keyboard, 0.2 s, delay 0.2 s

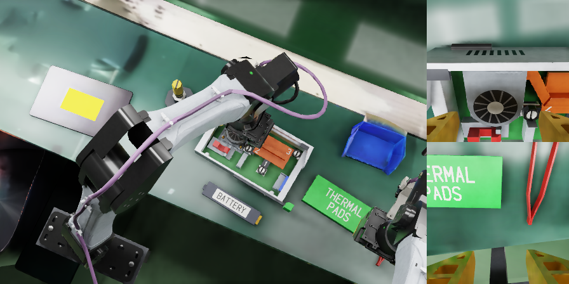R 298 961 48, 0 100 0, 86 0 -51, 36. L 55 1011 276, 1 100 0, 86 -1 -51, 60. Camera 1064, 0 97 24, 100 0 0

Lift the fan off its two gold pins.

R> x1 L> f4 w1
